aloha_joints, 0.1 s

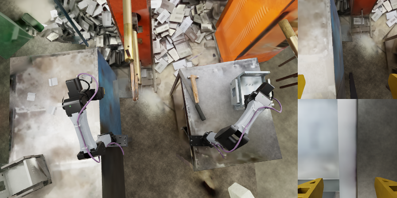R joints -42 89 78 -67 12 47, 211 -547 161, 1 -30 -96, -100 1 -1, 56. L joints 14 77 98 -83 6 10, 275 359 307, 48 1 -88, 3 -100 1, 93. Camera 23 -6 1257, 21 5 -98, 0 -100 -5
[0.238, 1.343, 1.711, -1.452, 0.103, 0.179, 1.00, -0.730, 1.552, 1.357, -1.168, 0.217, 0.826, 0.61]

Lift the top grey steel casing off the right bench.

[0.238, 1.343, 1.711, -1.452, 0.103, 0.179, 1.00, -0.730, 1.552, 1.357, -1.168, 0.217, 0.826, 0.17]
